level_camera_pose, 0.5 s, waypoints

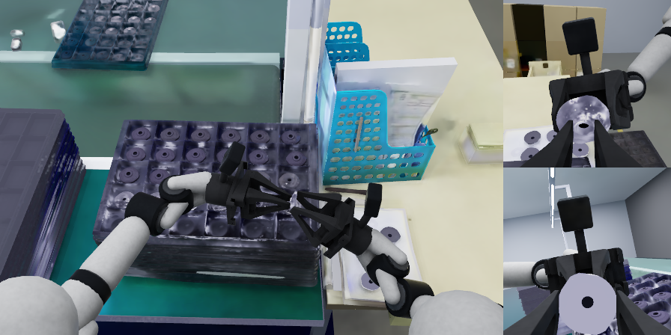R 77 686 482, -86 -42 31, 23 22 95, 39. L 51 685 488, 97 -1 -23, -23 -4 -97, 15. Camera 949, -1 77 64, 100 1 0
R519672370414458531523522595039 L513671372597499477477496403015

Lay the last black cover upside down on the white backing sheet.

R519672371414459531523523595034 L512671372597500477477496403028
